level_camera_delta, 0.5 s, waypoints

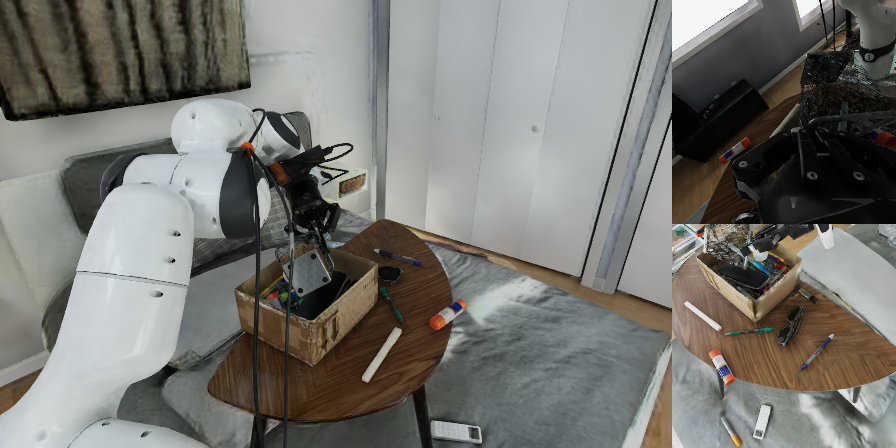R -44 415 714, 31 42 -85, -92 37 -15, 5. Camera 583, -2 45 89, 100 5 0

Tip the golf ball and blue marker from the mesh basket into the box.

R505492459495500500495
